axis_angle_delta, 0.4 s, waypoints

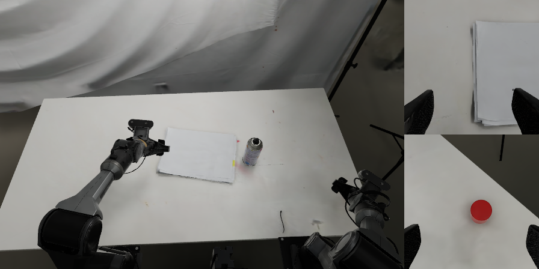R 179 -485 105, 42 -43 -80, -72 -69 0, 100. L 375 219 160, 55 -9 -83, -15 -99 1, 73. Camera -84 44 943, 54 -1 -84, -4 -100 -1

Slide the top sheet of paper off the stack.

right position: -0.6 -1.7 -0.9; rotation: 0.43 0.38 -0.82 3.6
left position: 0.9 -1.2 -1.9; rotation: 0.10 0.97 -0.20 3.3; gripper: 7.3
